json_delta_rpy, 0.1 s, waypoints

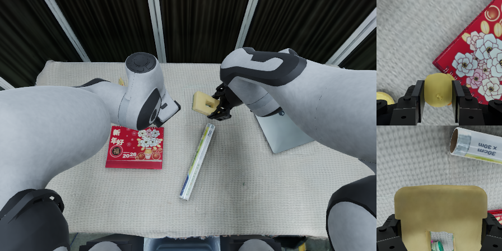R 506 -115 133, 3 54 -84, -99 12 5, 59. L 480 79 102, 1 -1 -100, -67 74 -1, 24. Camera 156 -15 849, 37 -2 -93, -2 -100 1

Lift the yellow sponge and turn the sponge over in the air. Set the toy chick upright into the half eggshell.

{"right": {"position": {"x": -23.3, "y": 16.1, "z": 11.3}, "rotation": {"roll": 8.9, "pitch": -1.3, "yaw": 0.8}, "grip": 0.22}, "left": {"position": {"x": 48.6, "y": -14.0, "z": -0.3}, "rotation": {"roll": 0.2, "pitch": 0.3, "yaw": 5.5}, "grip": 0.01}}
